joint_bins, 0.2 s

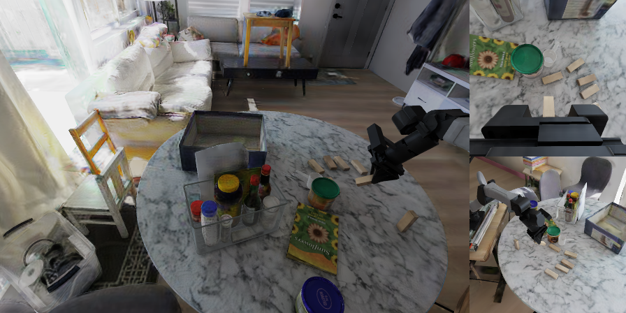R joints -29 143 139 -68 -23 -65, 483 -240 100, 44 20 -88, 60 -79 13, 23. Camera 370 455 587, 59 -51 -62, -63 -78 5

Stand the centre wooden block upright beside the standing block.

149 115 109 114 172 119 59
